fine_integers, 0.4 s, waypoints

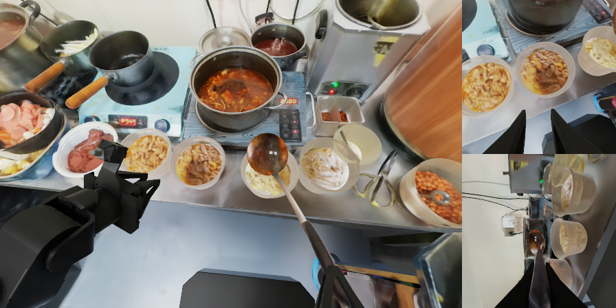R 280 -93 204, 98 -3 -22, -22 -7 -97, 12. L 406 231 188, 66 -25 -71, -35 -94 0, 27. Camera 303 49 552, 43 7 -90, 9 -100 -4
27965,-9341,20382,-14206,13502,-11673,1207,40578,23102,18772,27382,-4961,11237,2704

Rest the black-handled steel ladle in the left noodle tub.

27574,-9983,18342,-14543,13692,-11727,0,40572,23066,18784,27327,-4937,11173,2802
